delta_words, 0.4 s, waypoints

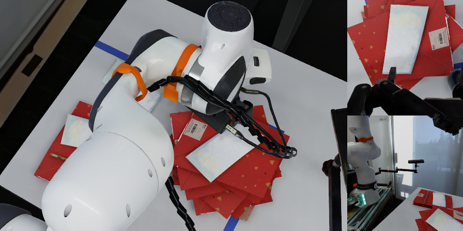R 103 955 434, 4 100 -3, -72 5 69, 88. Camera 1251, 0 91 40, 100 0 0

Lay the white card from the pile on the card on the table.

R right 78 down 125 away 13 tipnear 4 cw 11 tipright 3
